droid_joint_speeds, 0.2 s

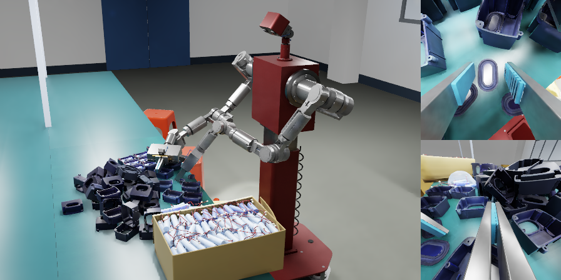R joints 136 -94 66 24 -73 44 -107, 560 -62 56, 48 85 -23, 87 -49 1, 0. L joints -114 -111 155 -72 6 71 -34, 467 -42 20, 47 -34 -82, -58 -81 0, 42. Camera 943 1681 840, -32 -88 -34, -94 34 0

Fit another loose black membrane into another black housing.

[-0.02, 0.00, 0.00, 0.01, 0.00, 0.00, -0.01, 1.00, 0.01, 0.02, 0.00, 0.00, 0.00, -0.04, 0.01, 0.72]
